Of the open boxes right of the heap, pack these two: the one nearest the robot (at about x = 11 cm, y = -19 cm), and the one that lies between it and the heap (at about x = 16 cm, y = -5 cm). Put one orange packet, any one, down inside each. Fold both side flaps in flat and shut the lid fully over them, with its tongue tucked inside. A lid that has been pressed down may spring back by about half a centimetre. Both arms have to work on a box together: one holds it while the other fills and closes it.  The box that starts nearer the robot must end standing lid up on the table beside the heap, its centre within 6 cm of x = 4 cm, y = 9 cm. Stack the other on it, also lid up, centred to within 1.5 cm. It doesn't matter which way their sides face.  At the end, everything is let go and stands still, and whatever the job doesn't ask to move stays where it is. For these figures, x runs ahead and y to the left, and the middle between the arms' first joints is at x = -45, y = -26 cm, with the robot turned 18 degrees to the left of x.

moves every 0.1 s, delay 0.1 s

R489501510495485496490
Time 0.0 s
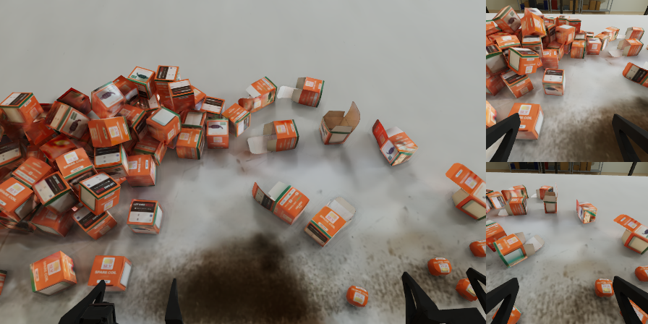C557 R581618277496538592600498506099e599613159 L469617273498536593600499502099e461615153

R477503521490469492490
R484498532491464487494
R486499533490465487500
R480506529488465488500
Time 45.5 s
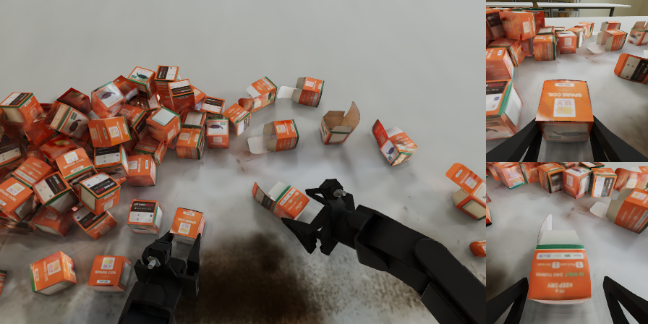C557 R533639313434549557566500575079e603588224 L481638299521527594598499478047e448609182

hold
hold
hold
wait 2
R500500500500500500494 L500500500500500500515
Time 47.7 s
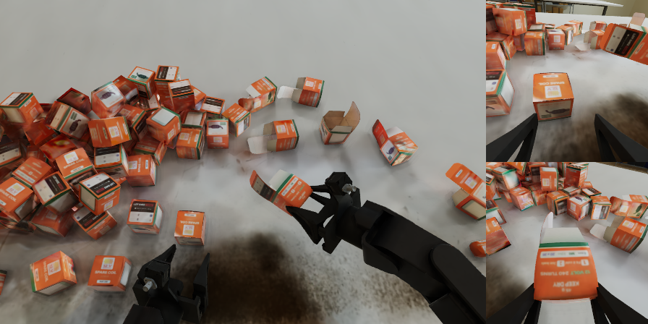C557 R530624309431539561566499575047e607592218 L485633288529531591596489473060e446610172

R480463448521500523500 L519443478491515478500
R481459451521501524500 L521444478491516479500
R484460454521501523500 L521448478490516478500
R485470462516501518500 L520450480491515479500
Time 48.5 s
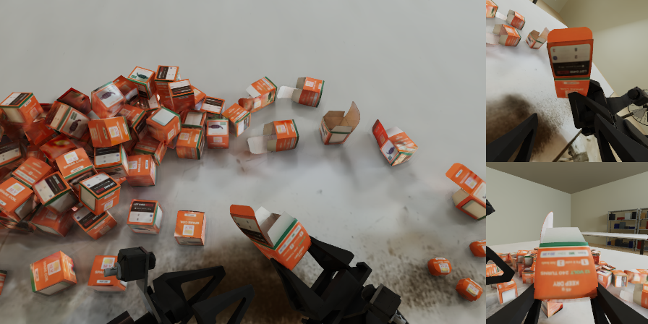C557 R520601282428475565567499574047e607606195 L504598270578521559555432452060e443609170

R503502496 L501493500
R503503496 L498497501
R503503496 L497498501
R503503497 L498497501
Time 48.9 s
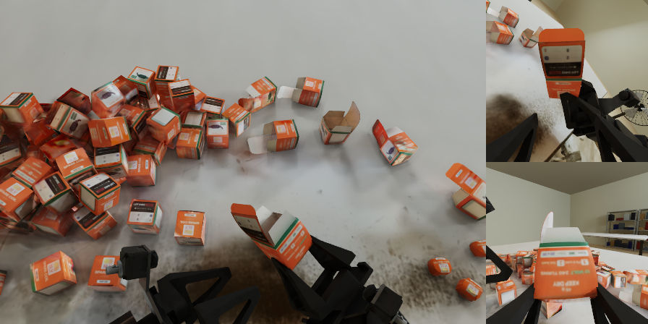C557 R520600282429474565568499574047e607606194 L506597270579519558552430452060e444609171

R502502498 L498498501
L499498501
hold
hold
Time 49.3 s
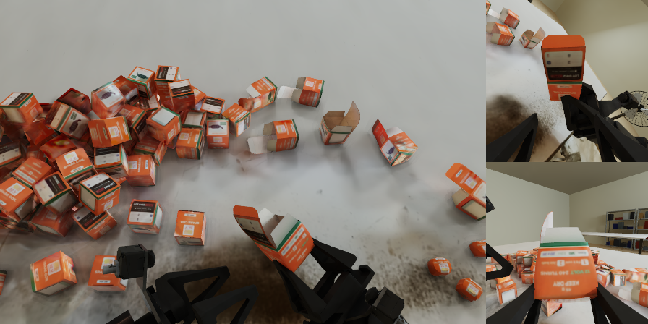C557 R520601282429474566568500573047e607606193 L505596270579518558552429452060e444609171

hold
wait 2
L508502509500500500517
L516505518500500500517
L522508520499500500510
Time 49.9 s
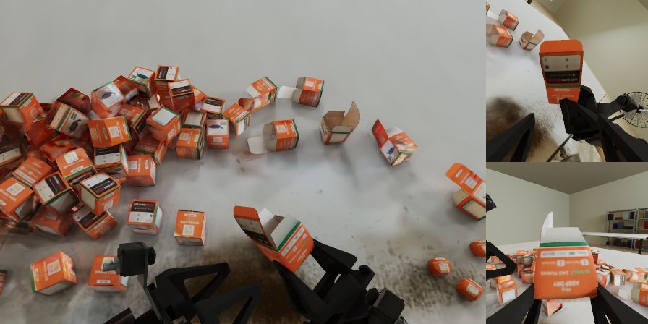C557 R520601282429474566568500573047e607606193 L507594273579516559551430451076e446610173

L523514515
L521516511497501502500
L520514511
L515510509
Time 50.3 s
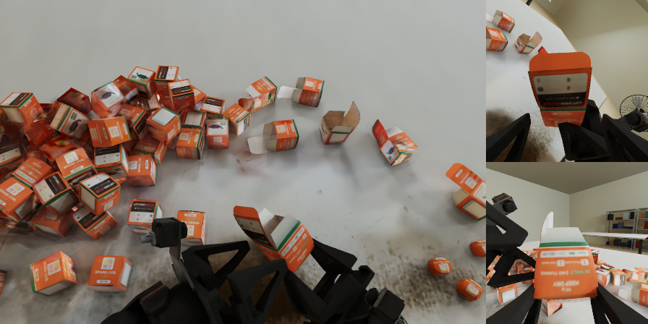C557 R520601282429474566568500573047e607606193 L513596279579516559551429451076e451610179

L511510505
L505511502
L504509500
L503507499
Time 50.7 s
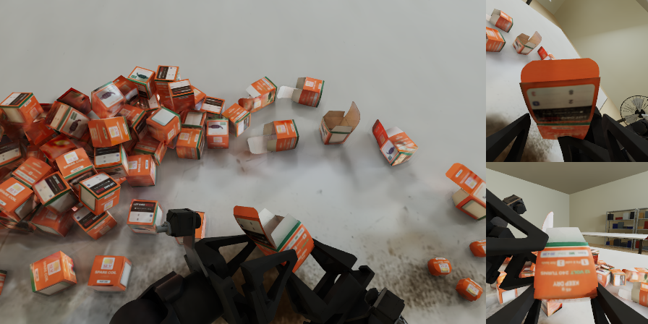C557 R520601282429474566568500573047e607606193 L516597281579516559551429452076e453610182

L504507499
L503507499
L503507499
L502505500
L501504500
